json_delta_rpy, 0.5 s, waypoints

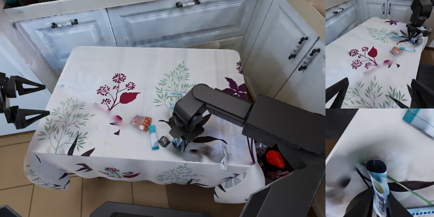R 503 -97 18, -1 0 -100, 70 72 0, 17. L 502 333 195, 46 -79 -42, -87 -50 0, 99. Base. Camera 208 -78 677, 52 9 -85, 11 -99 -4

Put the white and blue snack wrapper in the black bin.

{"right": {"position": {"x": -6.9, "y": -0.3, "z": 27.6}, "rotation": {"roll": 0.2, "pitch": 0.5, "yaw": 1.0}, "grip": 0.00}, "left": {"position": {"x": 0.0, "y": -0.2, "z": 0.2}, "rotation": {"roll": 0.0, "pitch": -0.1, "yaw": 0.0}}}
